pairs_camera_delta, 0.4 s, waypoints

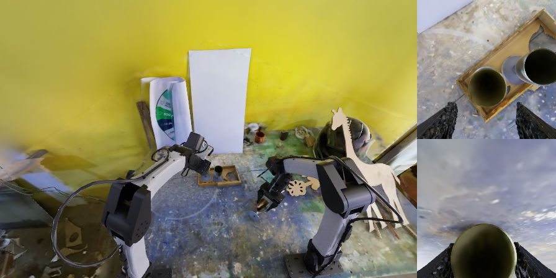R 254 306 784, -36 85 40, 68 53 -51, 51. L -29 131 811, 28 32 90, 83 39 -40, 56. Camera 810, -2 -68 -73

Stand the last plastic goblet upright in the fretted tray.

R: grip=-22 | L: position x=+0 y=-14 z=-13 rotation rx=+2.0 ry=+0.5 rz=-0.5
